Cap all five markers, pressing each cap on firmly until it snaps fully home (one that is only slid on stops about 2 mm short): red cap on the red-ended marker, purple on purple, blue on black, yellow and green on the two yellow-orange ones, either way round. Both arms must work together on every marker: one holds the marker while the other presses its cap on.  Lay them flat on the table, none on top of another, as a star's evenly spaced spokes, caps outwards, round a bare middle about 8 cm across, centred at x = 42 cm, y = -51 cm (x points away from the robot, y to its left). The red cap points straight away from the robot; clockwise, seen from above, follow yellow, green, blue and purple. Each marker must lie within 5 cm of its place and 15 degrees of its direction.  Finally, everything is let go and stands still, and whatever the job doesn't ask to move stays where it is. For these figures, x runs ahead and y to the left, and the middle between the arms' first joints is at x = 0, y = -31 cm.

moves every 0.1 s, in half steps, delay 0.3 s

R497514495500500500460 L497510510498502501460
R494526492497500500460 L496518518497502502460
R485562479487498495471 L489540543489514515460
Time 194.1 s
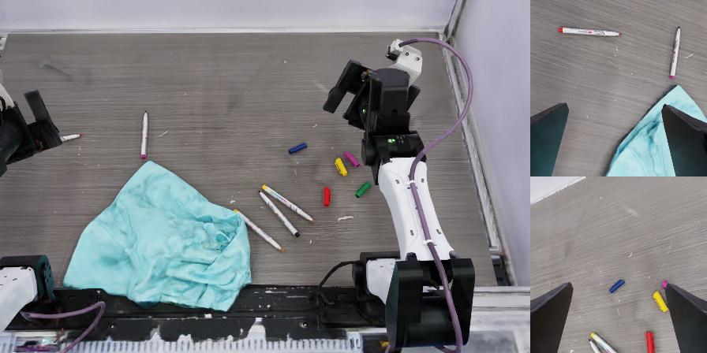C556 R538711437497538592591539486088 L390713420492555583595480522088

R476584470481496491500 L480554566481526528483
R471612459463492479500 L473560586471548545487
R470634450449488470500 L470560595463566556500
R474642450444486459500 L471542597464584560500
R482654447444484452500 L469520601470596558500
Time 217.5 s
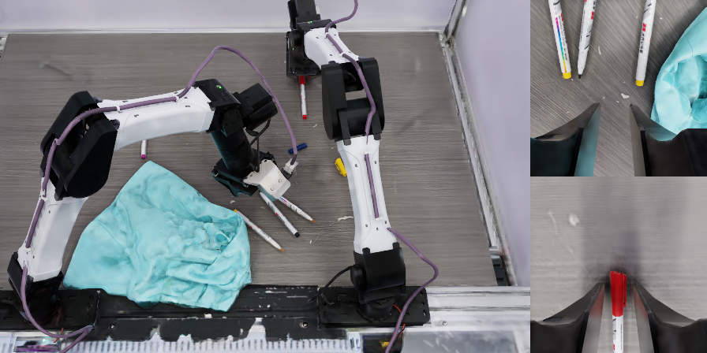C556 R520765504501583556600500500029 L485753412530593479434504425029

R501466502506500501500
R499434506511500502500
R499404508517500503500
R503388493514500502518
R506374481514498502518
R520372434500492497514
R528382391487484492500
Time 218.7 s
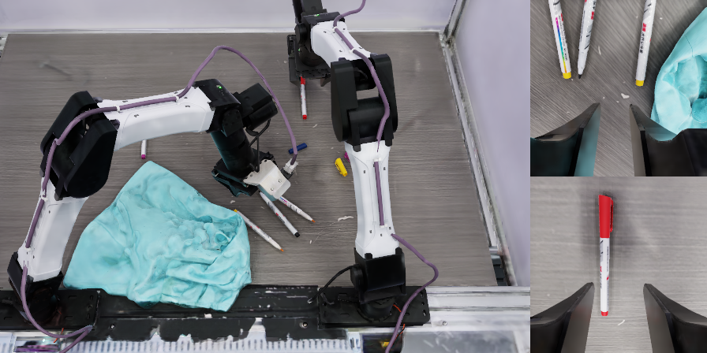C556 R525753482503590544599493508048 L485753412530593479434504425029

R542502328454468501500
R532506362467474506500
R523512395479480508500
R513508442494486509500
R504504478504492509500
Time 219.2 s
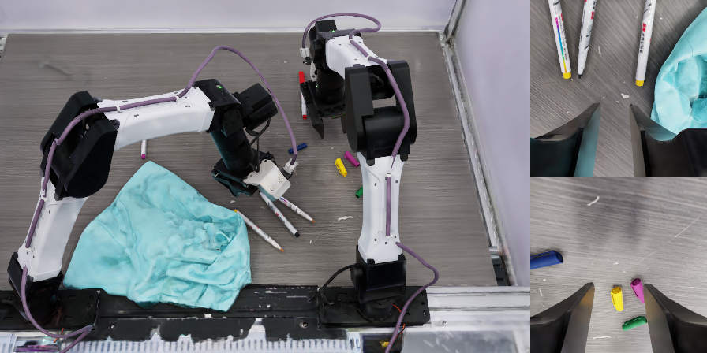C556 R534758447504599510596493527048 L485753412530593479434504425029

R496490508511496509500
R493478522514498510500
R493472525514498510500
R492472520513498508500
R494470519511500509500
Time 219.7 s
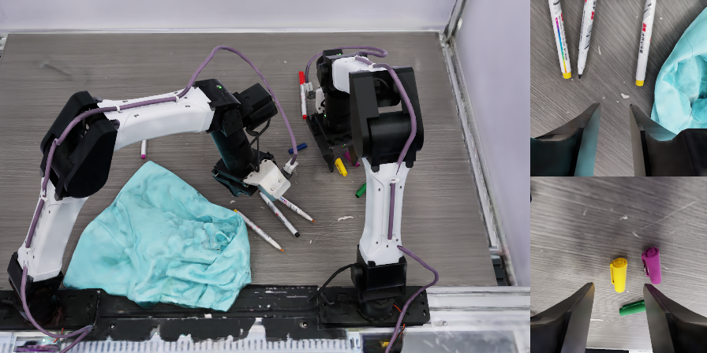C556 R537764437504600502595496532048 L485753412530593479434504425029

R494470516511500509500
R496472515510500507500
R496478512508500504500
R497490510
R497498507
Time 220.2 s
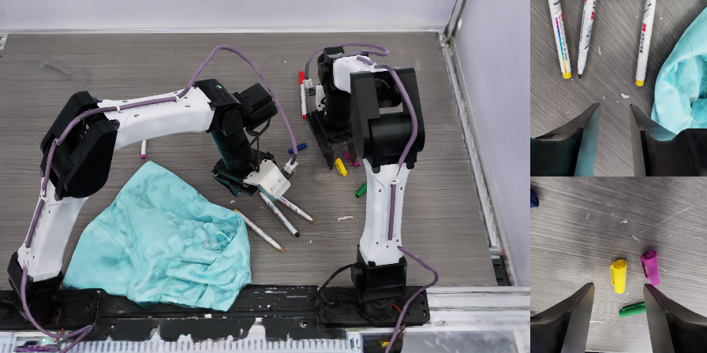C556 R536761438501600505595497532048 L485753412530593479434504425029

R497500507
R499500506
R499500506
R498500504
hold
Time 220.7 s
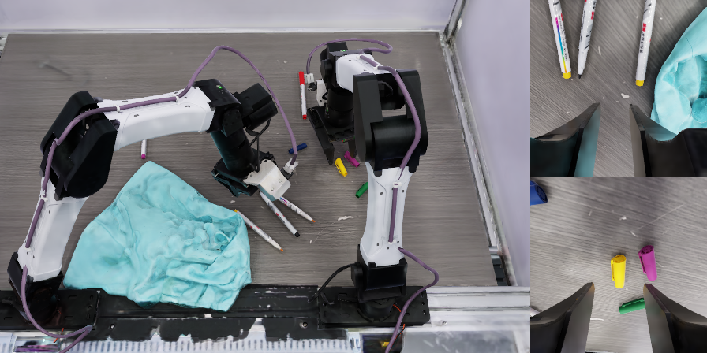C556 R536760439500600507595498532048 L485753412530593479434504425029

R499504498
R500506497
R499506496
R499506496
R498518494494500499480
